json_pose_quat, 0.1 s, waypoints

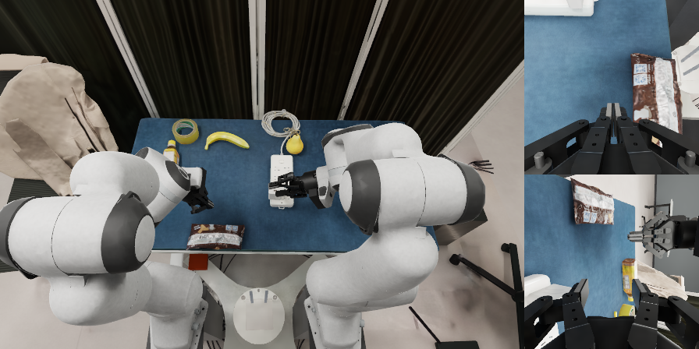R 349 -74 147, 4 89 -46, 7 45 89, 50. L 316 162 105, -2 -45 -89, -100 3 1, 1. Camera -152 -9 1118, 50 -1 -87, -2 -100 1
{"right": {"position": [0.349, -0.074, 0.147], "rotation": [0.000, 0.040, 0.853, 0.521], "gripper": 0.050}, "left": {"position": [0.316, 0.162, 0.105], "rotation": [0.169, 0.680, -0.696, 0.157], "gripper": 0.001}}

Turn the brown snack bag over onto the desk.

{"right": {"position": [0.314, -0.040, 0.151], "rotation": [0.016, 0.031, 0.863, 0.504]}, "left": {"position": [0.282, 0.187, 0.109], "rotation": [0.202, 0.670, -0.684, 0.208], "gripper": 0.000}}
